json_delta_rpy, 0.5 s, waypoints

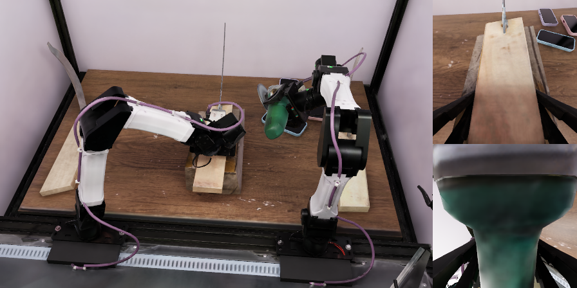R 304 -183 227, 24 76 -61, -27 -55 -79, 63. L 282 -16 114, 75 -2 -66, -4 -100 -1, 81. Camera -668 -92 1045, 71 5 -70, 8 -100 0

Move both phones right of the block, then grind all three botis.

{"right": {"position": {"x": -32.1, "y": -20.2, "z": -59.6}, "rotation": {"roll": -21.1, "pitch": -3.1, "yaw": 8.7}, "grip": 0.25}, "left": {"grip": 0.46}}
